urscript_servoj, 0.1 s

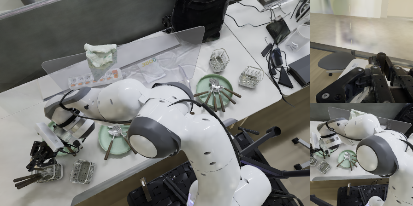R joints 8 45 34 -104 81 125 37, 416 585 220, -33 93 -18, 94 33 -2, 14. Camera 138 173 1039, 34 -17 -92, -45 -89 0
servoj([0.1322, 0.7874, 0.6003, -1.8136, 1.4117, 2.1792, 0.6498])
rq_move(214)

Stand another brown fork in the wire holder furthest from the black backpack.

servoj([0.1450, 0.8174, 0.5952, -1.7821, 1.4019, 2.1775, 0.6280])
rq_move(254)
